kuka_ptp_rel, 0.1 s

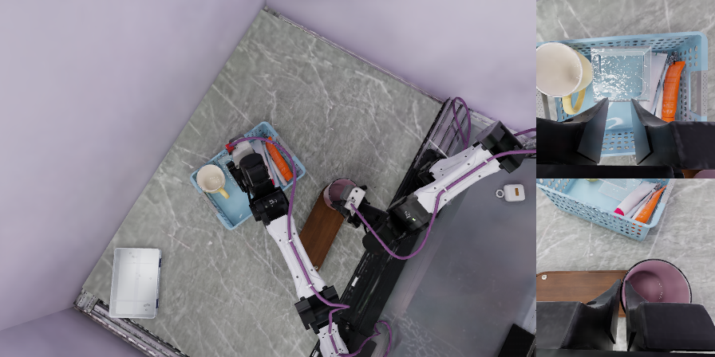R joints 70 78 49 -25 55 49, 222 -66 139, 88 2 -47, 2 -100 0, 7. L joints -35 132 123 -38 -6 -6, 491 -22 140, 62 -31 -72, -45 -90 0, 33. Camera 337 130 1233, 8 -15 -99, -86 -50 1

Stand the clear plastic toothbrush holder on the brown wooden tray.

R: PTP_REL {A1 0.06, A2 0.59, A3 -0.41, A4 0.84, A5 0.03, A6 0.07}
R: GRIP(0.0)
L: PTP_REL {A1 -0.06, A2 0.52, A3 -0.07, A4 0.41, A5 -0.28, A6 -0.26}
L: GRIP(31.7)
